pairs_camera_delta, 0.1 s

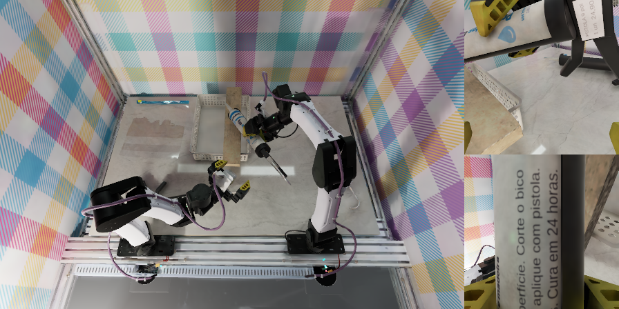R 65 -67 949, -76 40 51, 63 28 72, 49. L 13 67 912, 66 -59 46, 74 63 -25, 100. Camera 980, -1 -51 -86

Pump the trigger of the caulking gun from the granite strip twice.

R: position x=+1 y=+0 z=-40 rotation rx=+1.8 ry=-9.3 rz=+2.2 grip=-43 | L: position x=+31 y=+1 z=-25 rotation rx=+3.9 ry=+4.0 rz=+0.8
